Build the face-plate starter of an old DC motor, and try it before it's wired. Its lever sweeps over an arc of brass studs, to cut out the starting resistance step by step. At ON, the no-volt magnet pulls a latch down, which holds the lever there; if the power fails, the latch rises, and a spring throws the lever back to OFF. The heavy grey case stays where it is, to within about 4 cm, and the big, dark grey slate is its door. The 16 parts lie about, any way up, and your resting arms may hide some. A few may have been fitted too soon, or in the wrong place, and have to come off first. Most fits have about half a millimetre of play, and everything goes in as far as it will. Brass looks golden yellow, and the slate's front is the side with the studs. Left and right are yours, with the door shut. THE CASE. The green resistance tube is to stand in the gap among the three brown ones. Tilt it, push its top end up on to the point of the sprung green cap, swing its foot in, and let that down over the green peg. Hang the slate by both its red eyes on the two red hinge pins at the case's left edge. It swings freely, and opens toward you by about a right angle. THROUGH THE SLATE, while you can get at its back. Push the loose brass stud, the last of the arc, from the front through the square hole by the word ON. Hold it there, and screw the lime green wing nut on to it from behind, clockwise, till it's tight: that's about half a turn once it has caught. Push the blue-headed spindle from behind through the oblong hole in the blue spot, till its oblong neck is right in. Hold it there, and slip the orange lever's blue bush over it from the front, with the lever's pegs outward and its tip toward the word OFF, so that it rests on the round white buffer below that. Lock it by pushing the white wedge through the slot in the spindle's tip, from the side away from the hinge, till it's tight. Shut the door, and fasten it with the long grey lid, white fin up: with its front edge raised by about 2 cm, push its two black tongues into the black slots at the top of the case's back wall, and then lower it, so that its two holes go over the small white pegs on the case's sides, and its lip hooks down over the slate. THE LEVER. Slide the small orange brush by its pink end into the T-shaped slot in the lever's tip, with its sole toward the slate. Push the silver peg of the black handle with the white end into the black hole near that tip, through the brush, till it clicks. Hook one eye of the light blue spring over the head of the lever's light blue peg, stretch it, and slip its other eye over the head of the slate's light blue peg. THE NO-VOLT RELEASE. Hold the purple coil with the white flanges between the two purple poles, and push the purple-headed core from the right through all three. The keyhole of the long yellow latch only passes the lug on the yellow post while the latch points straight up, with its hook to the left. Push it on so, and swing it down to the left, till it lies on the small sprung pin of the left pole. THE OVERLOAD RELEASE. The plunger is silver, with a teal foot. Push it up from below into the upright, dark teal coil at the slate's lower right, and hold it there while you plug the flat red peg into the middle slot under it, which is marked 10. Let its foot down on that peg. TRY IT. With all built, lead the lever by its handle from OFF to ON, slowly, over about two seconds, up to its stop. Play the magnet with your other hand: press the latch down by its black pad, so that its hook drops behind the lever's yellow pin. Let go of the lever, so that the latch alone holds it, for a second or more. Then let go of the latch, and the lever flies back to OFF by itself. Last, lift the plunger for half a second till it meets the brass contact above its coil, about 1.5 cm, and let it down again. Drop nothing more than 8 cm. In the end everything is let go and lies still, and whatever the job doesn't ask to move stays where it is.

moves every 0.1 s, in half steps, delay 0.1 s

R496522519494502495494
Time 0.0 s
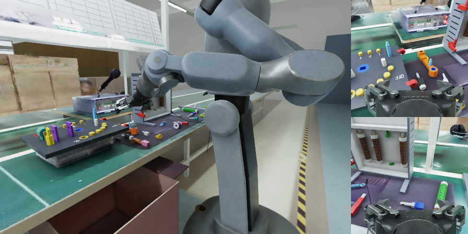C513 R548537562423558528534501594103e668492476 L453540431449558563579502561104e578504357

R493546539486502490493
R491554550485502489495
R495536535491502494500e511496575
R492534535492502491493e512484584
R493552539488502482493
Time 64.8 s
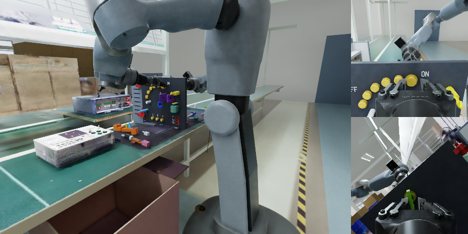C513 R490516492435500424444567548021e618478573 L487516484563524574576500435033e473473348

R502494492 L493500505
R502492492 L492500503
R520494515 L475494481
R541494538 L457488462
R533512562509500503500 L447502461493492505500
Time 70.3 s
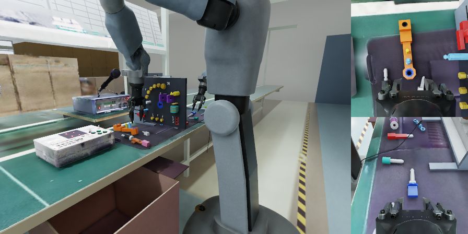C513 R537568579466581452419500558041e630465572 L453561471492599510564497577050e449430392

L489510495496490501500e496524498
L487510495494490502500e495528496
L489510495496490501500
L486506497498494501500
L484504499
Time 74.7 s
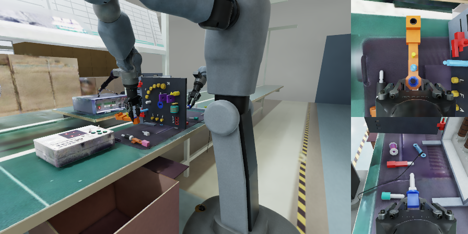C513 R523558557462577449420500560024e631464572 L451559473501596528559477577034e453444372

R478484454498500501490 L509494499514502495490
R467482445497504502490 L511490505522504492490
R462476431e496518498 L509492496522502490490
R477484453e498518497 L506494498513502494490
R477486453497500502490 L503494498513502494490
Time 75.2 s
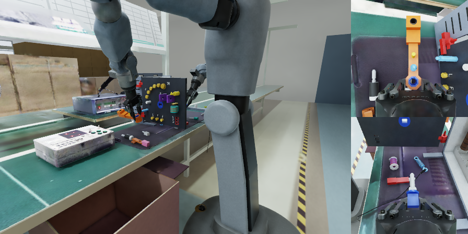C513 R516554544460576448421500561024e630465572 L454556473508590543559461571034e460447360

R470486446497502502490 L508490502522504492490
R464478430496500505490 L504494495523502491490
R477484453 L505498497513500494490
R478484454497500502490 L504498495513500494490
R470482446 L510490500519504492490
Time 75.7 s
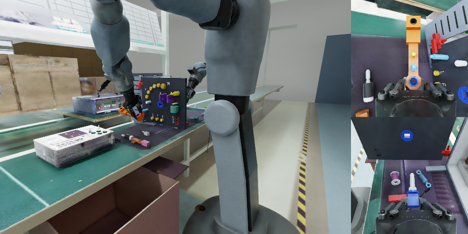C513 R510550532458574448422500563024e628468572 L456554474515581556558447562034e465449354

R464478430497500502490 L505494494520502491490e515498483
R474482452 L502498496513502494490
R477482455497500502490 L499496496514502495490
R469480448498502504490e483532497 L504488502522502492490
R465476432496502505490e476538497 L507496493520502491490
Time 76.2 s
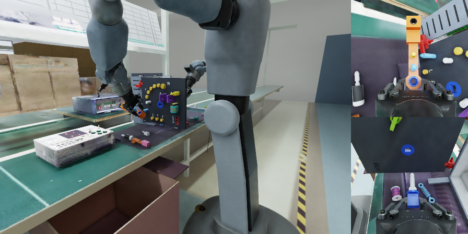C513 R503546520456573447423501564024e624473573 L459551475522569569556433549034e467449351

R479486452 L503500493513502494490
R475488454 L504496495519502492490
R467488452498500501490 L511488498529504490490
R476488458 L506502491516502491490
R491496484 L505500494519502492490
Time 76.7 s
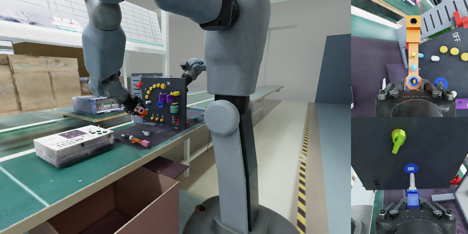C513 R496543507455571446424501565023e617480572 L461548474529552580551421533034e467451351

L512484499533504487490
L515496490533506485490
Re497486507 L512496492531506486490
Re497484507 L510494493531506486490
L512494492533504487490
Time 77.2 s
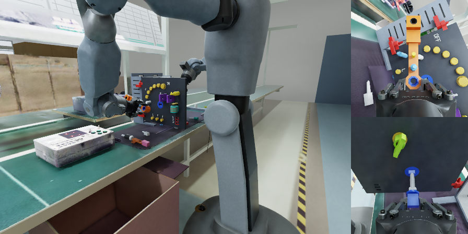C513 R495542506455570445424501565023e616480573 L465543474538522590541409505034e462455357

L512496492533504487490
L511494495530506487490
L503500498517504493490e495542518
L501504502508500497490e504526499
Re497482507 L504498502506500498490
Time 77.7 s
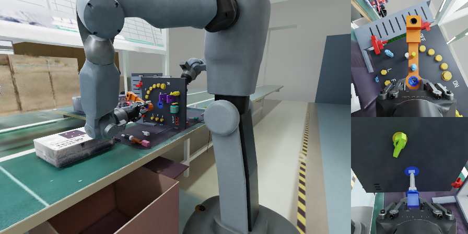C513 R495542506455571446424501565023e616479573 L468540474543496590532407481034e457465367

Re497480507 L509498506506502498490
L506496508506500498490
L507498507506500498490
L508498504
L503498505e505510494
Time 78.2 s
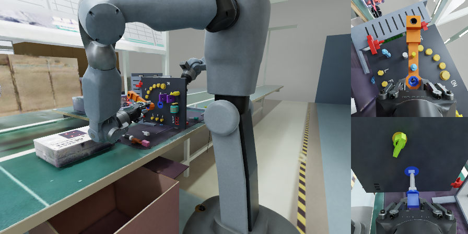C513 R495543506455571446424501565023e615477574 L470540475543491590530408476034e457468368

Le507508493
hold
hold
hold
hold
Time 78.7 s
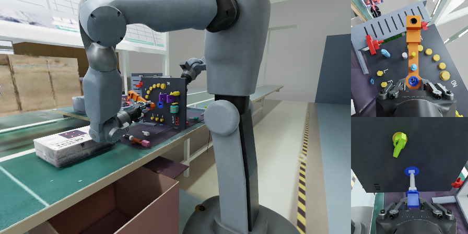C513 R495543506454571446424501565023e615477574 L470540476543491590530408476034e458469367

hold
R498500497
R495500493
R493498486
R490498482
R490498485
R494500492
R494500492e489490505
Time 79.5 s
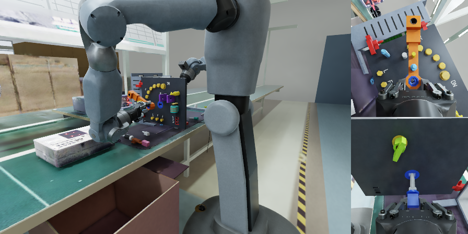C513 R493542504454571446424501565023e612478574 L470540476543491590530408476034e458469367

R493500490e486488507
R490500490
R490500490
R493498490
R497498495
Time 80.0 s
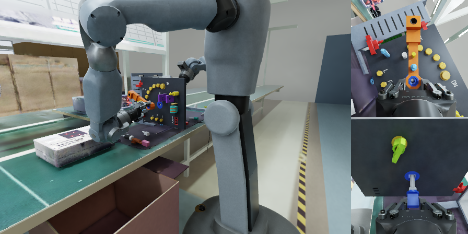C513 R492543502455571446424501565023e610477575 L470540476543491590530408476034e458469367

R498498497
R498498497
R498498497
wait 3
R493498490
R486498483
R482498478
R481498476
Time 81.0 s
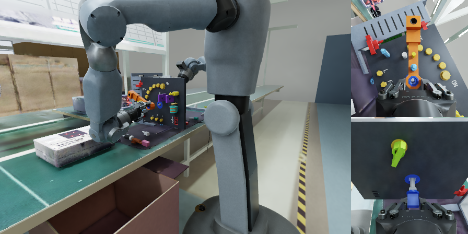C513 R489543499455571446424501565023e607478575 L470540476543491590530408476034e458469367

R482498478
R485498481e473492507
R487498485e477484509
R491498494
R493498493
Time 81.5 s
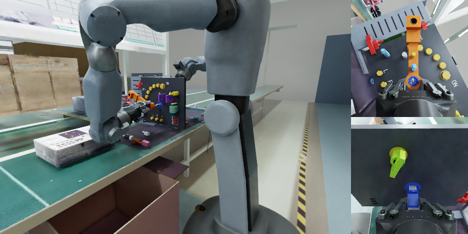C513 R486543495455571446424501565024e601479576 L470540476543491590530408476034e458469367

R492498491
R490498490e485486506
R490498490e481482508
R492496491
R494496495
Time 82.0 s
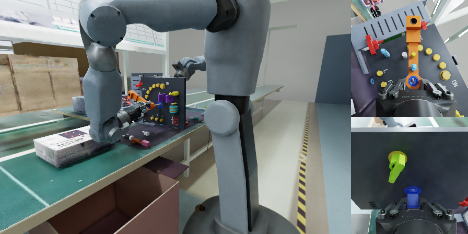C513 R484543493455571446424501565024e597477577 L470540476543491590530408476034e458469367

R498496497
R498496497e497490502
R498496497e497490502
R499496498
hold
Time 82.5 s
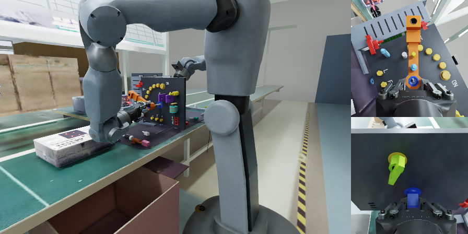C513 R484543492455571446424501565024e596476577 L470540476543491590530408476034e458469367

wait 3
L501502502
L501504504
L501504504
L501502504
L503500508
L505500511
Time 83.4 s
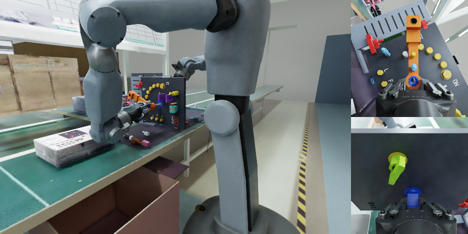C513 R484543492455571446424501565024e596476577 L471540476543491590530408476034e458470367

L508498512e507510493
L508498512e509512492
L507500507
L508500509
L507500507
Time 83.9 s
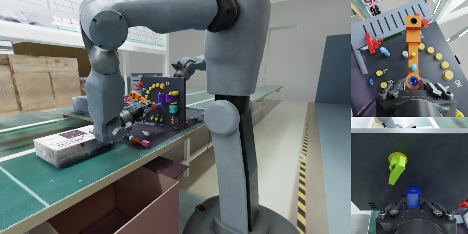C513 R484543492455571446424501565024e596476577 L472540479543491590530408476034e459471367

L506500505
L504500502
hold
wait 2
L506498505
L512498511
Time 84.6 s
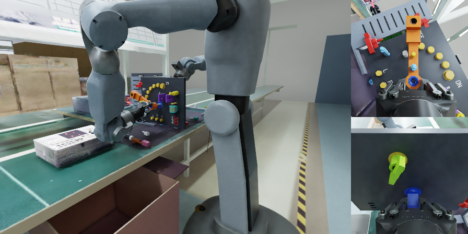C513 R484543492455571446424501565024e596476577 L473540480543491590530408476034e459471367

L516498516
L517498517
L517498517
L518498519
R498500497 L518498519e504514502
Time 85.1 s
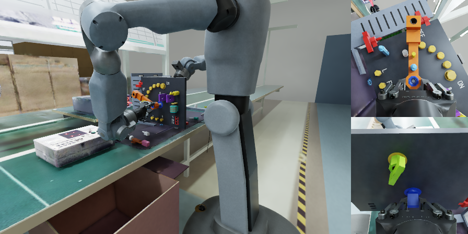C513 R484543493455571446424501565024e597476577 L475540482542491590531408476034e459472367

R495500496 L517498517e504516499
R494498495 L518496519
R494498495 L522496521
R494498495 L524496525
R493498493 L524496525
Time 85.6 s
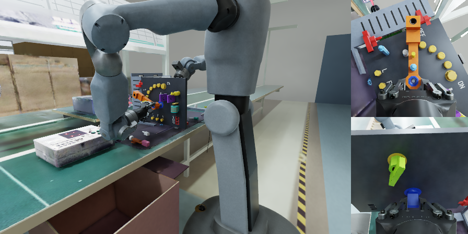C513 R484543493455571446424501565024e597476577 L476540483542491591531408477034e459473366

R493498493 L522496521
R493498493 L519496516
R499504503 L504500502
R499504503
R499504503
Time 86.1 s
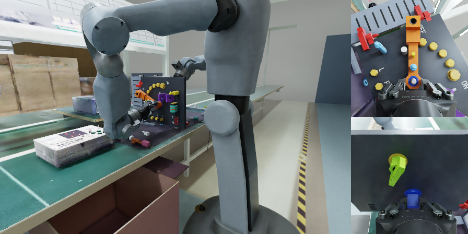C513 R484542492455570445424501565024e596476577 L478540486543490590530408476034e459474367

R501504502
R501504502
R501504502
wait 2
L503500501497498495490
L503500501492496496490
L503500501495498496514
L503498501499500498512
L503500501500500500510
L494502499
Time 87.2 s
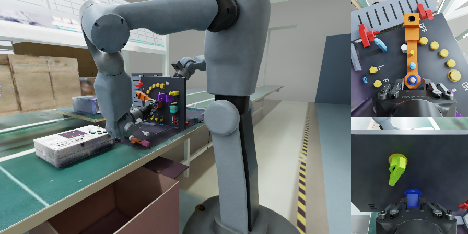C513 R483542492455570446424501565024e596476577 L480540486542493591528406479043e459473366

L493500497
L493500497
L494500499
L483504475503502501500
L473506450506502501500
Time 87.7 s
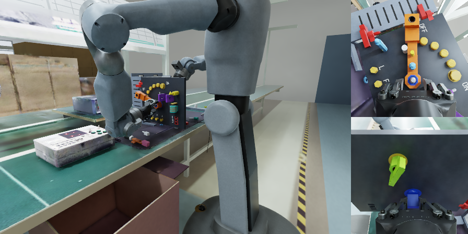C513 R483542492455570446424501565024e596476577 L479539485542492590528407478044e460472365

L469518448500496510500
L476522458494492516500
L482520474489488522500e526476453
L489518484485486527500e531470447
L491510487487484526500
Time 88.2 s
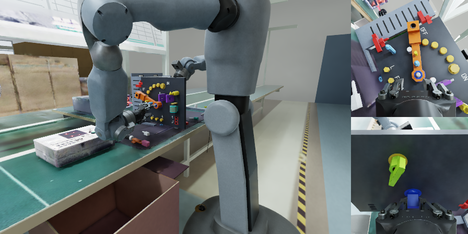C513 R484542492455571446424501565024e596476577 L472544475537502593543411485044e463468359

L494510487487484526500
L492510488487484526496
L492510488487484526500
L495512489487484526495
L495512486487484526500
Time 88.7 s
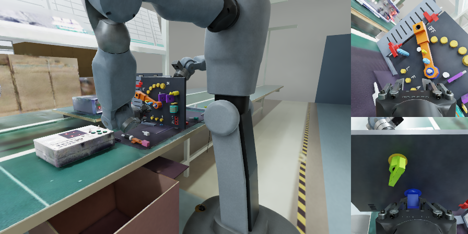C513 R484542492455571446424501565024e596476577 L468550471518523596565424506042e471460348

L496512488485484527500
L495514489484484526500
L499512491485484525500
L500516490485484525500
L506518491485482525495
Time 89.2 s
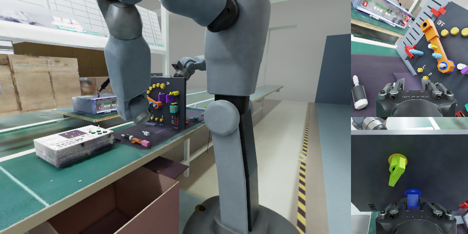C513 R484542492455571446424501565024e596476577 L465555467495539592580446527040e476454342

L504518492484482523495
L511520495485482520495
L509522499486480522500
L518526502485480520500
L521526502482480520500
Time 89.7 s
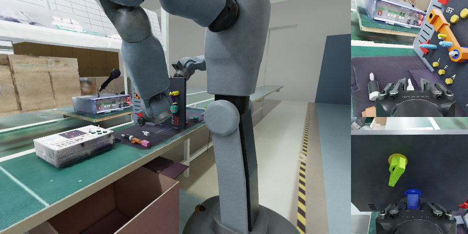C513 R484542492455571446424501565024e596476577 L463561465468548582583472549034e475457344

L523526506484482516500
L525524507489484512500e486564529
L518520505490486510500e494560523
L513514501493492505500
L508506504496496505495
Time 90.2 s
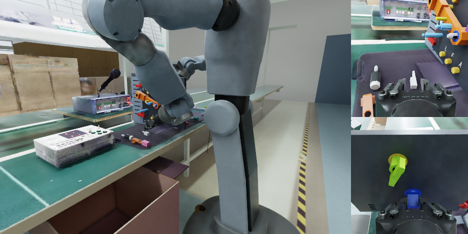C513 R484542492455571446424501565024e596476577 L467567466450552569577490564034e470471352

L503510501495492506495
L507512503495492506500
L507510503495494506500
L506510501495494506500
L504510502495492506500
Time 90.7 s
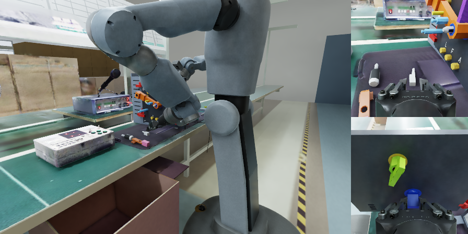C513 R484542492455571446424501565024e596476577 L468569466443552563573497568030e468478356

L504508502496496505500
L502502503
hold
hold
hold
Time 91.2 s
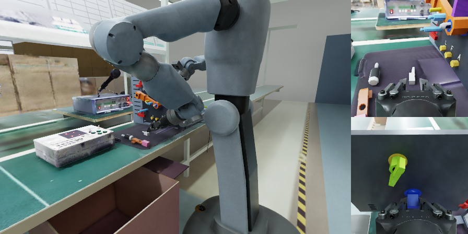C513 R484542492455571446424501565024e596476577 L468570466440552561571501570030e468482359

L490508510
L480514521
L472514527
L472514527
L485506517
L498496511
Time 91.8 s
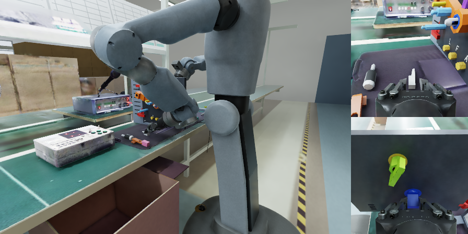C513 R484542492455571446424501565024e596476577 L464574471440552561571501570030e467484362

L505492507
L506490508
L506490508
L505490511
L505490511
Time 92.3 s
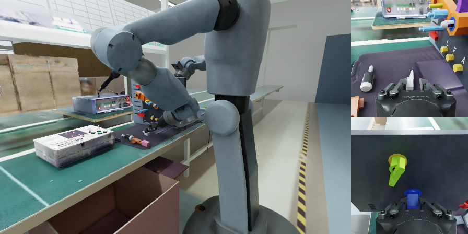C513 R484542492455571446424501565024e596476577 L465573472440552560571501570030e466485363

L507490510
L507494510
L507494510
L508496509e509512499
L510498510e509516499
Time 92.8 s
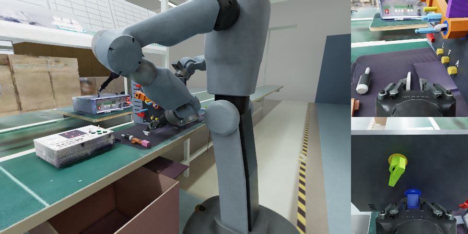C513 R484542492455571446424501565024e596476577 L466571474439552560571501570030e466487364

L514494503
L511488495
L511494485
L508504480
L508508480
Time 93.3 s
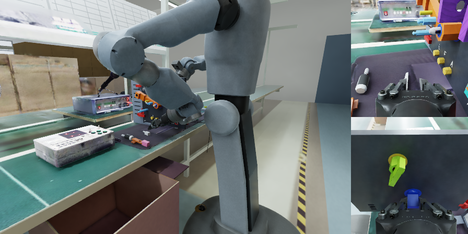C513 R484542492455571446424501565024e596476577 L469570473439551561571501570030e468487363

L506504484
L505504487501500497500
L504504488
L504504488
L505504487
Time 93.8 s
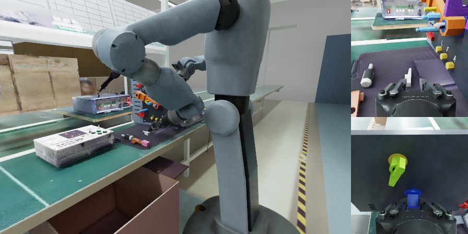C513 R484542492455571446424501565024e596476577 L469571470440552561571500570030e469486361

L504504492e509500489
L505502497e508502490
hold
hold
hold
